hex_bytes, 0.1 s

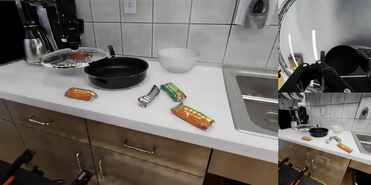R -275 140 699, -1 100 -2, 41 2 91, 59. Camera 293, -1 47 88, 100 2 0

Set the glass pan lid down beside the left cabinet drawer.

8567CC7FA800800800CAB
